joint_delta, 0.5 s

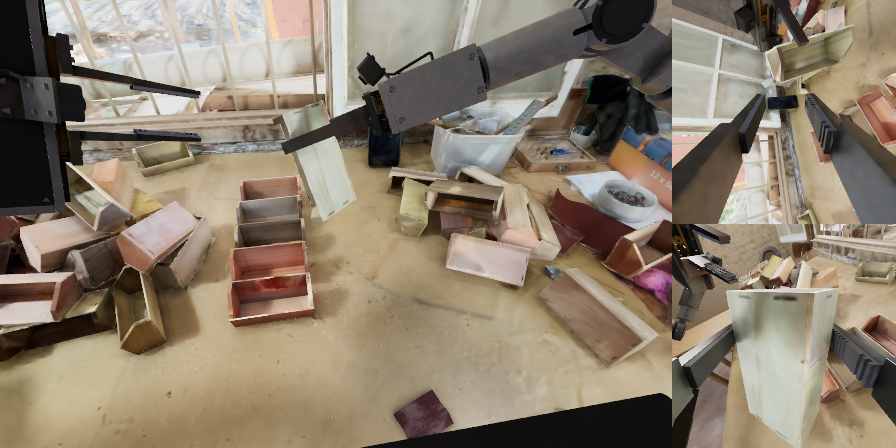R joints 7 56 19 -95 121 48 0, 476 -20 270, 13 91 -38, 89 -28 -37, 71. L joints -35 47 -14 -122 -97 47 35, 453 92 317, 46 -81 -38, -43 17 -89, 33. Torso joints 648. Base. Head -9 43. Camera 143 -7 446, 73 -10 -68, -15 -99 -1

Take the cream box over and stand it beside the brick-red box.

R407545550501515377447459 L526489508441720446256501 B500500500 E501500
